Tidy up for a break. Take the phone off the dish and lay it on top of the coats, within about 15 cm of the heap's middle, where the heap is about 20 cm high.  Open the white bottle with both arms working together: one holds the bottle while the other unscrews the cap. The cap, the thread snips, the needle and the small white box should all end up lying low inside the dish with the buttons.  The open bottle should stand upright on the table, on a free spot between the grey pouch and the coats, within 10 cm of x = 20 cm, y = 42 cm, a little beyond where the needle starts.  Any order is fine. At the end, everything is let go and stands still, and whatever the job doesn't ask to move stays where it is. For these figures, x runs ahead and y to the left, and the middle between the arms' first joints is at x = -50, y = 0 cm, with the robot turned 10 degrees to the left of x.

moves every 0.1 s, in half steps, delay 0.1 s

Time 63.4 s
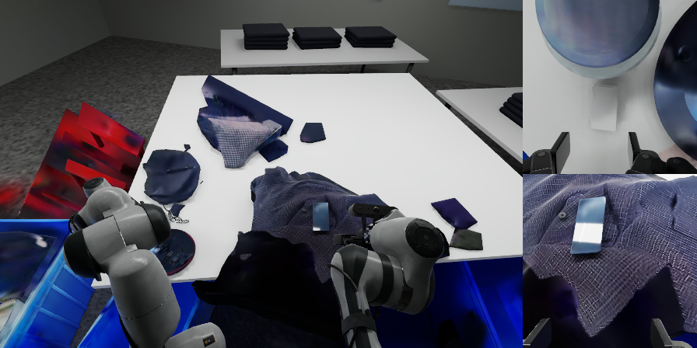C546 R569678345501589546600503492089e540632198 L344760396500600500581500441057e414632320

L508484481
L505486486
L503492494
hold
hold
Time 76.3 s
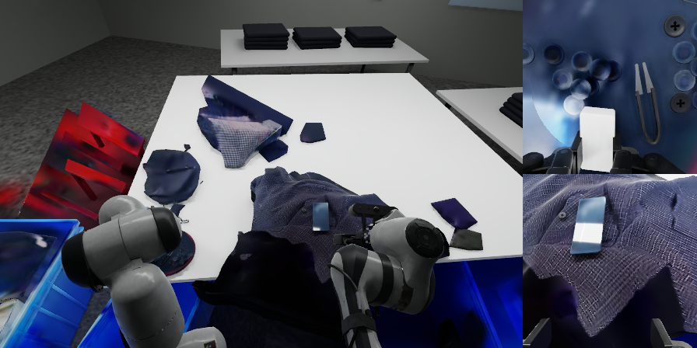C546 R569678345501589546600503492089e540632198 L376772373499600501579501438029e425620311

L502500498498500498518
L502500500498500500511
hold
hold
hold
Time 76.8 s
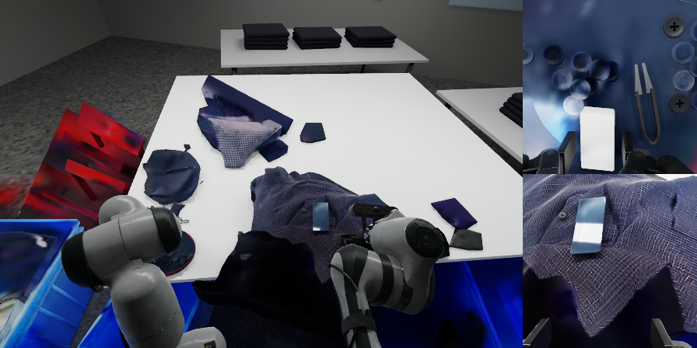C546 R569678345501589546600503492089e540632198 L377772373499600500579501438047e425620311

hold
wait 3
L500472500
L500444500
L491422509506500495540
L484404517515502489540
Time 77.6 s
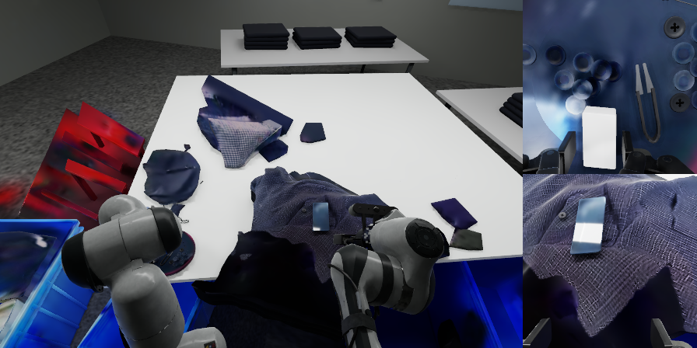C546 R569678345501589546600503492089e540632198 L376769374499600499579500438048e425619309

L476416524526502478540
L471434530537504469528
L465458535543504466515
L460472543543504464500
L457478550545504466500
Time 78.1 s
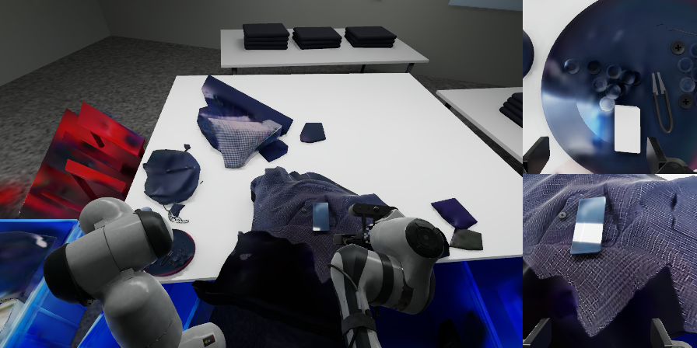C546 R569678345501589546600503492089e540632198 L370759379516597517578499437089e421618304

L454486562545504466500
L450492568545504466500
L448496570545502466500
L444498571547502466500
L441496573549502466500
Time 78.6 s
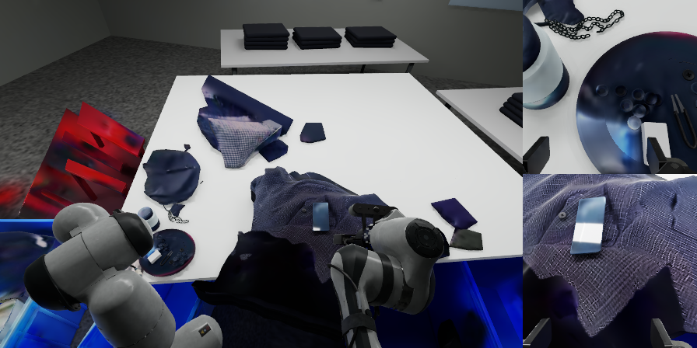C546 R569678345501589546600503492089e540632198 L362756388537584539576496435089e409623304

L441494573549500466500
L441492573551500466500
L446492570551498468500
L450492568551498468500
L456494566549498470500
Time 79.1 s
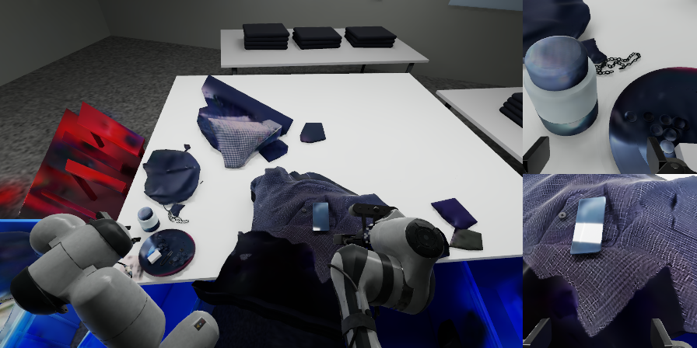C546 R569678345501589546600503492089e540632198 L355755396555562556574495433089e394636306

L460494565546496474500
L463494561542496478500
L468492549533494485500
L476490544529494488500
L480488540527494490500
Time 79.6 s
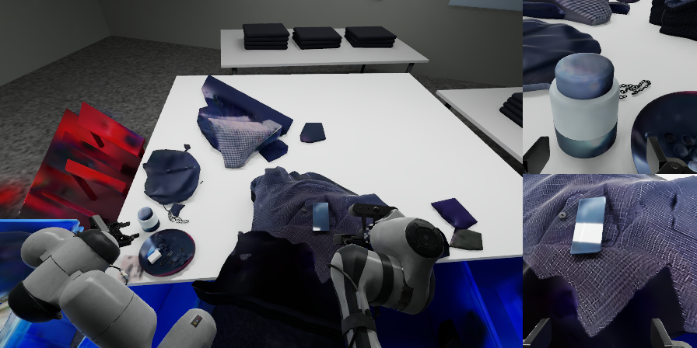C546 R569678345501589546600503492089e540632198 L352757403564543564572495431089e383649306

L487486537527494490500
L487488537529492488500
L485490535529492488500
L483492533527492490500
L482490527523490494500
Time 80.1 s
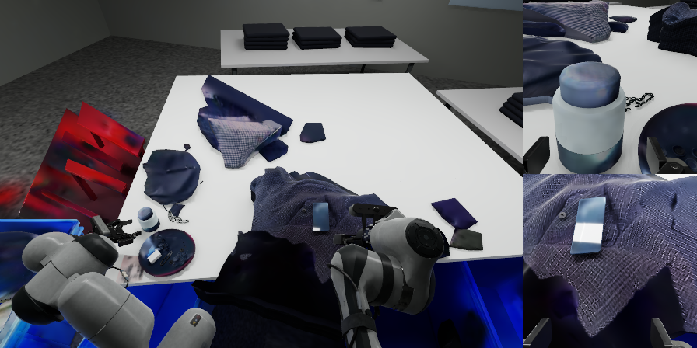C546 R569678345501589546600503492089e540632198 L354757407568533566571496429089e380655307

L478488524520490496500
L478484520516490497500
L478480518516490499500
L479480516516490499500
L481480516514490499500
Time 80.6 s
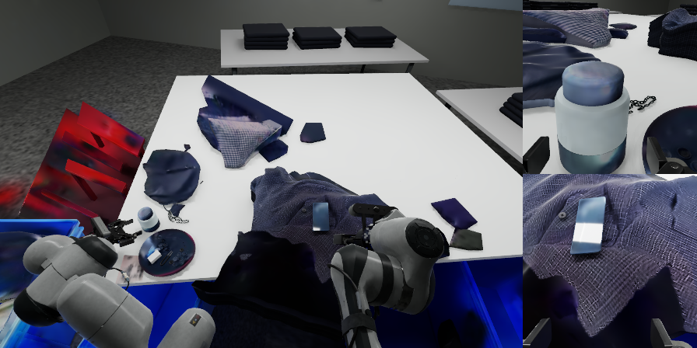C546 R569678345501589546600503492089e540632198 L353757408567529568571497430089e378658307

L485486511512492499500
L489494507508494501500
L496498504
hold
hold
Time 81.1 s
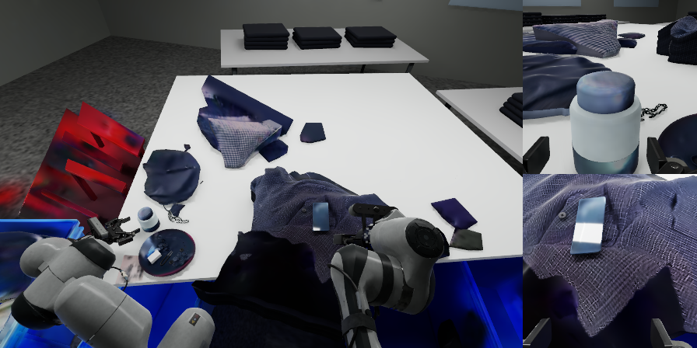C546 R569678345501589546600503492089e540632198 L351756409565525572574501433089e378658306

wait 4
L509506507
L519508516
L526512522
L530516527
L532520529
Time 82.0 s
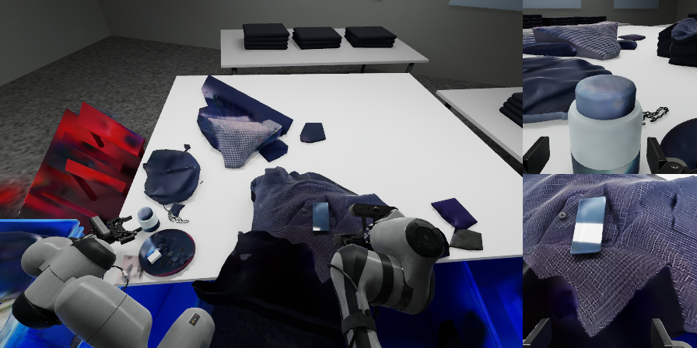C546 R569678345501589546600503492089e540632198 L354756412565524572574501433089e378658306

L531520531
L529520531
L530518529
L528518527
L524516524
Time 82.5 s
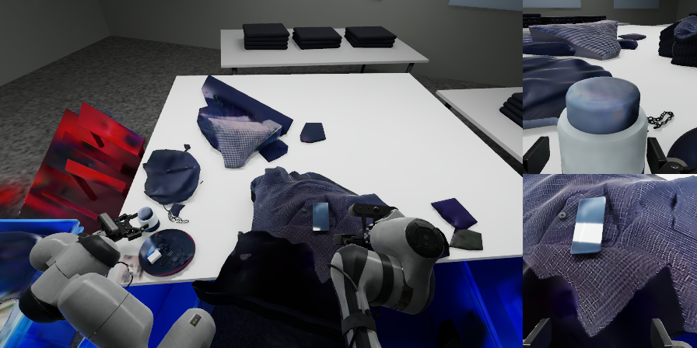C546 R569678345501589546600503492089e540632198 L359758418565525572574501433089e379659309

L520514520
L513512513
L511512513
L511512513
L515512515
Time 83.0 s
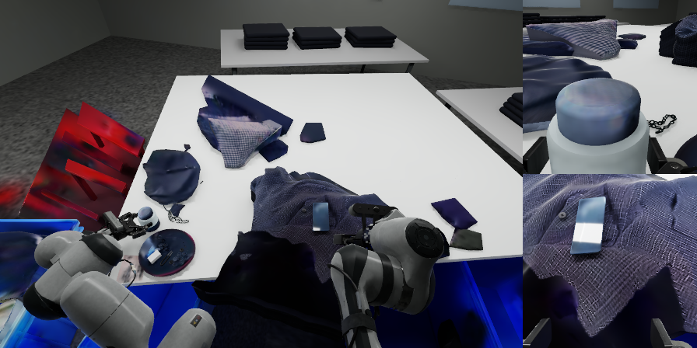C546 R569678345501589546600503492089e540632198 L361759420565525572574501432089e380660310

L517514518
L513512515
L509512511
L505510506
L502508504
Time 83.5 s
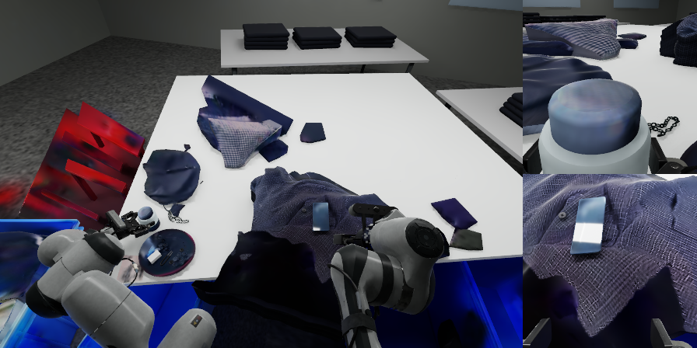C546 R569678345501589546600503492089e540632198 L363760422565525572574500433089e380660311

L502508504
L502508504498500502460
L502508504498500502460
L502506502498500502460
L500506500498500502460
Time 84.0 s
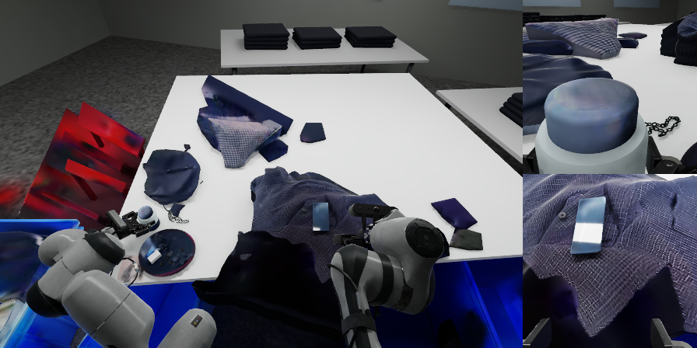C546 R569678345501589546600503492089e540632198 L363760422565525572574501433084e380660311

L500506500498500502460
L500506500498500502460
L500506500
L500506500
L500506498
L500506498
L500506498
L500506498
L500506498
L500506498
L500506498
L500506498
L500506498
L500506498
R477508516498506502500 L500490498
R451514532494512503500 L500476498
R430522548492516505500 L500462498
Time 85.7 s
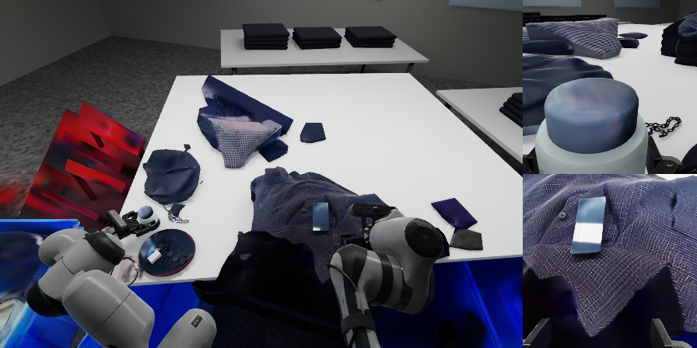C546 R568679345502589545599503490089e540631199 L363760423565525572574501433084e381660312

R438520545494514505500 L500462496
R435520555492514505500 L519448494
R433518558491516509500 L537434491
R420520567491518509500 L551420490
R437514557493514509500 L543424490
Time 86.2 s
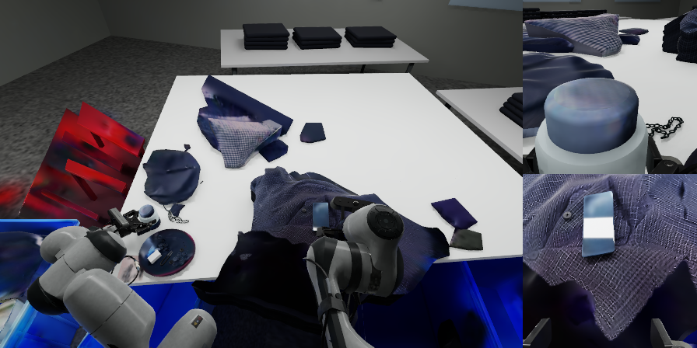C546 R556683351506591540598503480089e538625205 L366758424564528571574501433084e383657312

R435518559493514509500 L561428491502506496490
R431518560493516509500 L577438491502510496490
R418520563493518509500 L593444494505514494490
R433516552493514509500 L575450492504510496490
R431518554493514509500 L577452493504510496490
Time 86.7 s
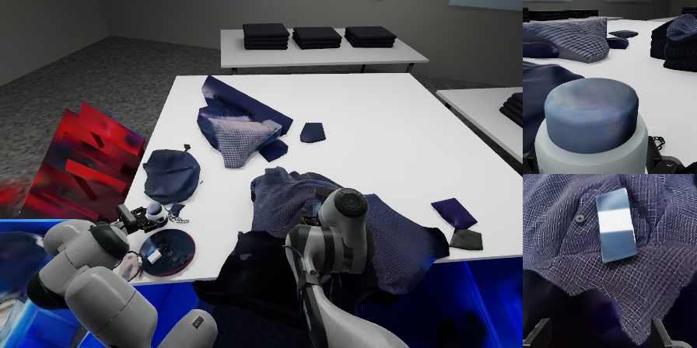C546 R545686359507593535596504471089e537618216 L378755424568528568570500429084e386651313

R431520558493516509500 L581452493504512496490
R422522565491520511500 L591450494504514496490
R439518555493516509500 L571452492502510498490
R439518557493516509500 L575452492502512498490
R436520561493518509500 L581452491502512498490
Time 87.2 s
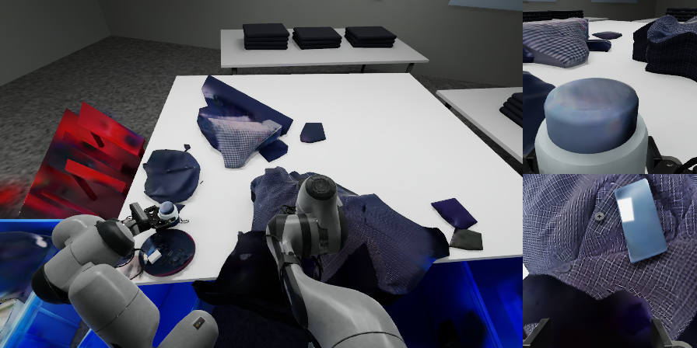C546 R533689367507595530593505463089e536612228 L392755425573528563566500424084e390648315

R426522566491522509500 L591452492504514496490
R441518555493516507500 L571454492504512496490
R439520557493516509500 L575454492504512498490
R439520559491518509500 L579454493504514498490
R430522564491520507500 L591452492504516498490
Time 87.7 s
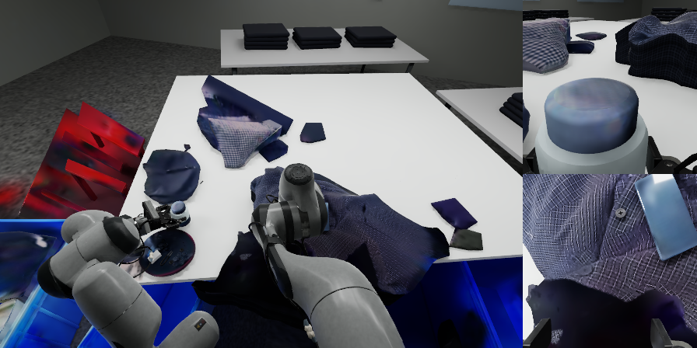C546 R521693374507596526588506454089e535608241 L406755426577528558560500420084e393646317

R447518552492516505500 L571452492502512498490
R447520554490516503500 L575454492502512498490
R447520556490518503500 L579454491502514498490
R436522561490520503500 L589452492504516496490
R449518550492516503500 L569454490504512496490
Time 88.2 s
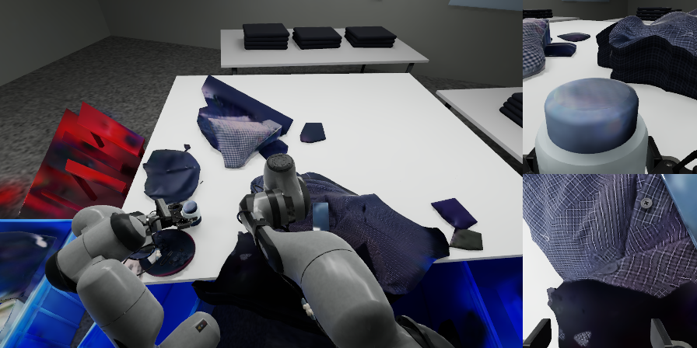C546 R509696382505598521583507444089e536606255 L421755426581528551554500416084e397645319

R447520554490516503500 L573454492504512498490
R445520557490518503500 L577454493504514498490
R434522563490520503500 L589452494502516498490
R447518552492514503500 L569452492502512496490
R443520553490514505500 L573454492502514498490
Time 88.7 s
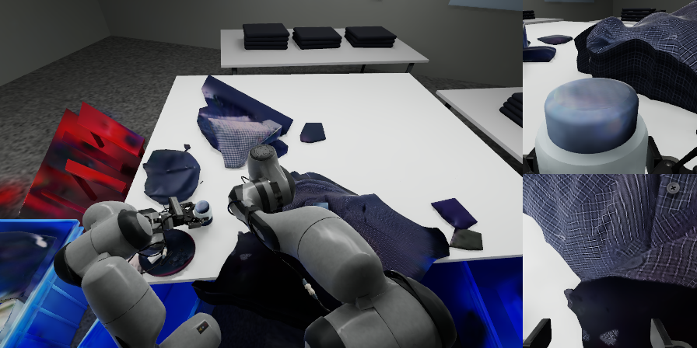C546 R498700390505599515577506436089e539607271 L435755427585528545547500412084e400644322

R441522555490516505500 L575454492502514496490
R429524560490520505500 L587454494502516496490
R440520549492514503500 L567454492502512498490
R435524551490516503500 L571456492502514498490
R431526554490518503500 L577456493502514496490
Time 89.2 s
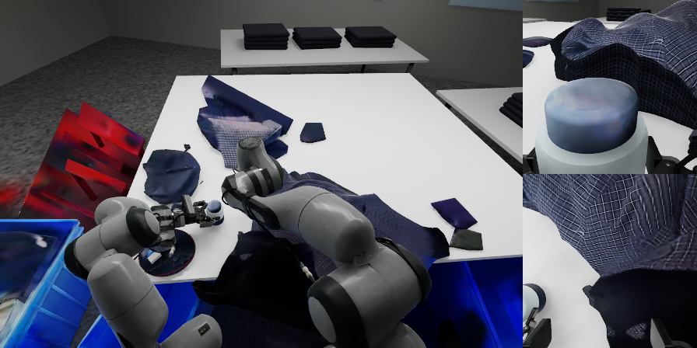C546 R488703398503599510571505429089e541611287 L449755427588528539541500409084e404644325

R423528559488520505500 L587454494502516496490
R440524549492516503500 L567456494502512496490
R439530553490516503500 L541458494502508496490
R437532555490520503500 L515458493502506496490
R427534560490522503500 L501456494502502496490
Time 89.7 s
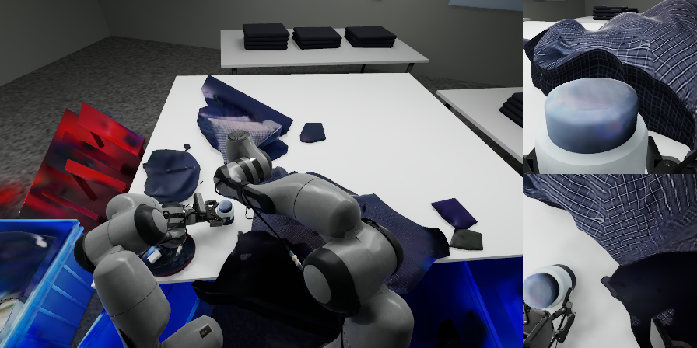C546 R477707405501600503563502422089e540619303 L460755427590528534535500406084e408644327

R442528549492516501500 L499456494
R439534551494510499500 L499456494503502494490
R437538555498506498500 L499456494503502494490
R435538557 L501462492501502494490
R444532547 L501474490
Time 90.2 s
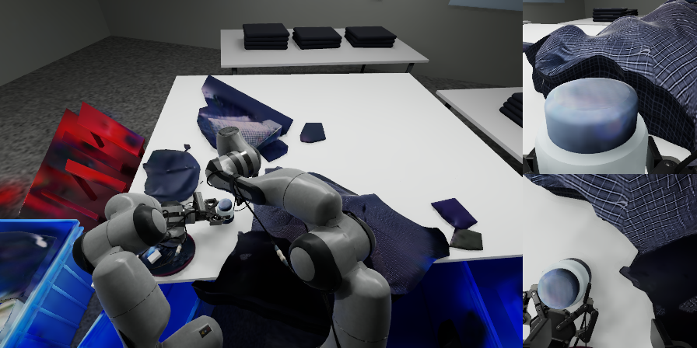C546 R465712413499600500558500419089e535629314 L459751427590527534535502406084e408642326

R450532542 L503488492
R460530539 L503498494
R467528535 L502504498
R469524531 L502504500
R473522528 L500504502
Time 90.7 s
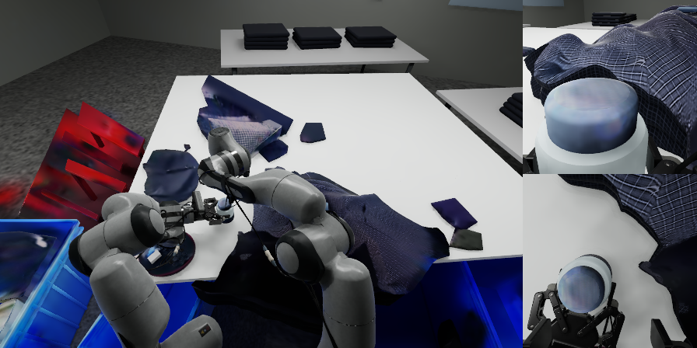C546 R458717418499600499558500419089e529638321 L460749426590526534535500406084e408641325

R478518524 L500504504
R480516522 L500504504
R482516521 L500504504
R482516519 L500504504e488508499
R482516519 L500504504e488508499
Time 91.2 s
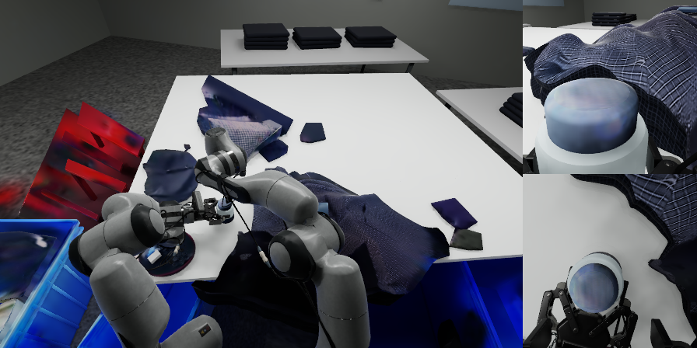C546 R454719420499600499558500418089e526644323 L460749426590526534535500406084e407641324

R487514515 L500504504
R493510511 L498508504
R495508510 L498512504
R499506508 L500512504
R499506506 L499508506
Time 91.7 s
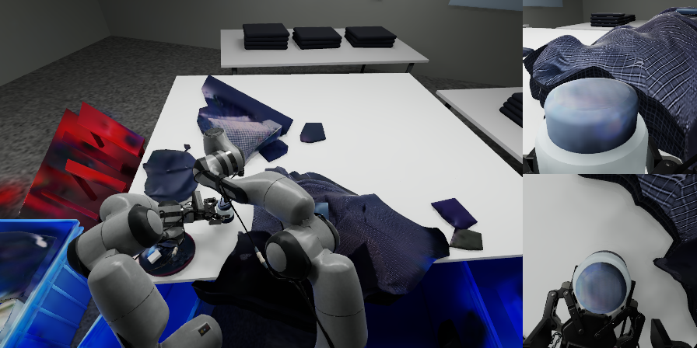C546 R453720422498600499558500418089e524646324 L460749426591526533535500406084e407641324

R499506506 L499504506
R498506504 L497500506
R496504504 L498498504
R498502502
hold
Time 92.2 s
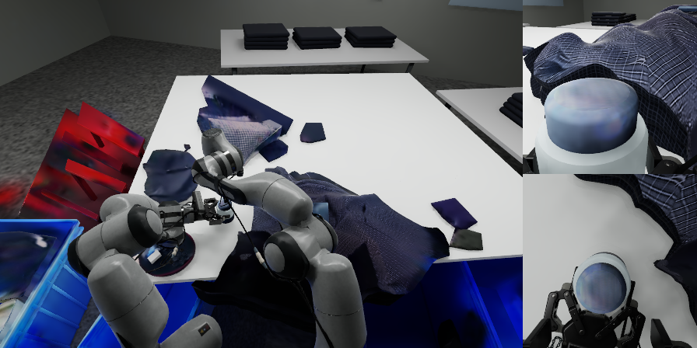C546 R453721422500600500557500418089e523647325 L460749426590526534535500406084e406642324

hold
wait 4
R506528505
R509552511
R509568513
R505558512
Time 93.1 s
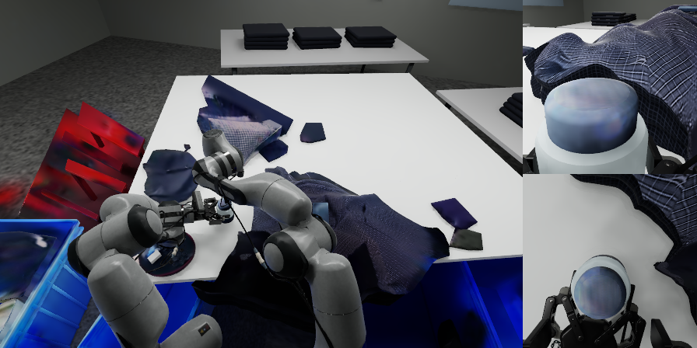C546 R454725423501600499556499417089e523649325 L459749426590526534535500406084e406642324

R499552508
R497542506
R498536504
R500534502
R500530502
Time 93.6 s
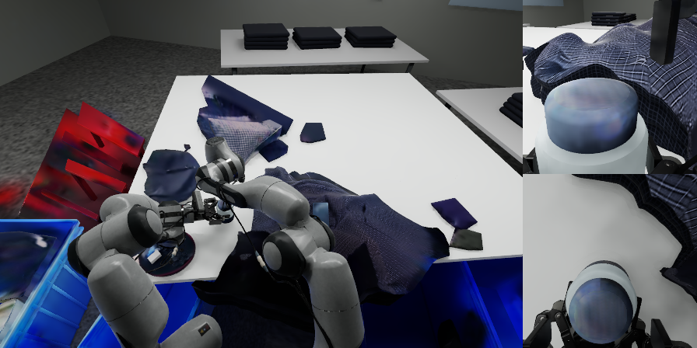C546 R454734424501600499556498417089e523652327 L459749426590526534535500406084e406642324

R500526502
R500524502
R500524502
R500524502
R498520502
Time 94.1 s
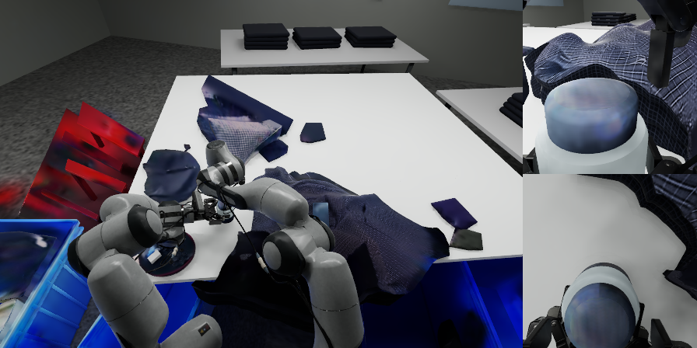C546 R454738424501600499556498417089e523653328 L459749426590526534535500406084e406642324

R498514502
R498508502
R498506502
R500504502
R500504500
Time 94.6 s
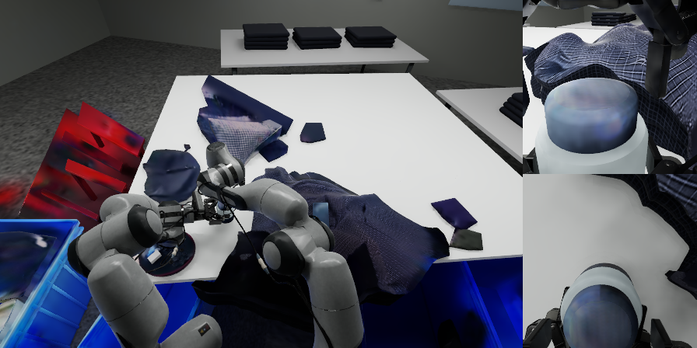C546 R454739425501600499556499417089e523653328 L459749426590526534535500406084e406642324

hold
R504498498500500500460
R506496499500500500460
R506494499500500500460
R504494500500500502460
